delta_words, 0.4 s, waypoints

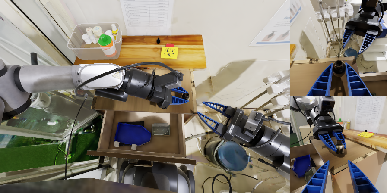R 170 445 138, -81 4 58, 58 0 81, 42. L 109 435 184, 88 46 -10, -12 2 -99, 27. Camera 444, -8 91 40, 100 9 0

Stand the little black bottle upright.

R right 0 close 1 L right 1 down 17 near 3 tipnear 1 ccw 1 close 10
